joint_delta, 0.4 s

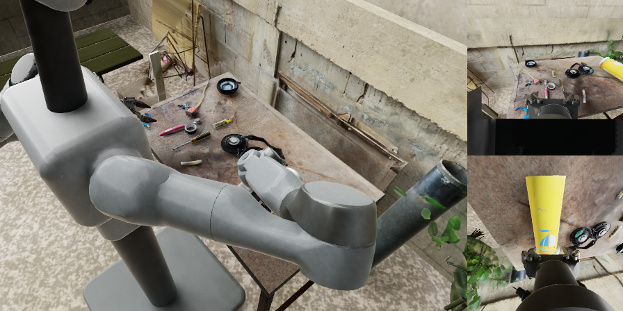R joints 62 26 -126 128 -46 -7 -39, 444 -220 102, 55 13 -82, 7 98 20, 89. L joints 117 -69 -72 -136 -24 33 32, 295 328 134, 78 -23 -58, -28 -96 0, 89. Camera -75 -571 926, 44 50 -75, 75 -66 0

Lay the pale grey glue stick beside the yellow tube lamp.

R565471497518519540479501
